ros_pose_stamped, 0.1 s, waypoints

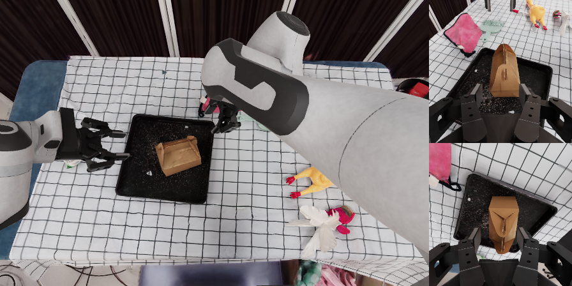R 524 -17 207, -10 42 -90, -96 -28 -2, 51. L 456 224 201, 21 -73 -65, -96 -26 -2, 51. Camera 193 -11 853, 38 -1 -93, -2 -100 1
right_pose: {position: {x: 0.5237, y: -0.0173, z: 0.2069}, orientation: {x: -0.781, y: 0.584, z: 0.170, w: 0.142}}
right_gripper: {position: 0.0506}
left_pose: {position: {x: 0.4560, y: 0.2235, z: 0.2008}, orientation: {x: 0.720, y: -0.554, z: 0.338, w: 0.248}}
left_gripper: {position: 0.0509}

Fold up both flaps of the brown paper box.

right_pose: {position: {x: 0.5163, y: -0.0276, z: 0.2128}, orientation: {x: -0.782, y: 0.584, z: 0.172, w: 0.130}}
left_pose: {position: {x: 0.4420, y: 0.2217, z: 0.2076}, orientation: {x: 0.725, y: -0.545, z: 0.335, w: 0.255}}
